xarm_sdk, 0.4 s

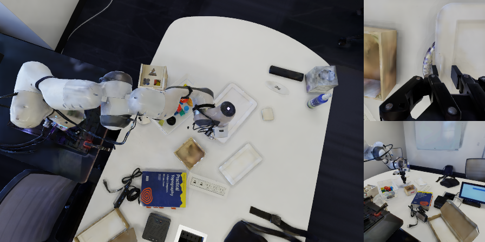R 712 177 67, -6 -14 -99, 38 91 -15, 27. Camera 630 -79 1423, -6 18 -98, 95 33 0
arm.set_servo_cartesian([711.6, 177.1, 67.0, -171.5, 0.0, 157.2])
arm.set_gripper_position(258)

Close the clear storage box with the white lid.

arm.set_servo_cartesian([705.6, 170.0, 160.1, -174.3, 0.0, 155.4])
arm.set_gripper_position(0)
